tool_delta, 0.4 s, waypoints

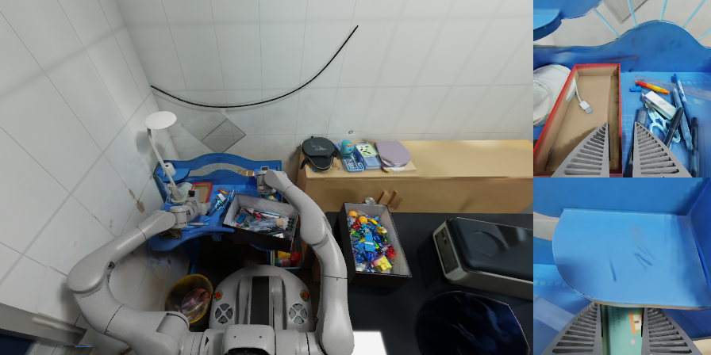R -17 978 823, 2 84 55, 100 -5 3, 58. L -360 989 737, 3 71 71, 100 -1 -3, 33. Camera 1041, -1 73 69, 100 2 0

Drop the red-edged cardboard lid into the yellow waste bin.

R500500500500500500501 L497500507501500501494
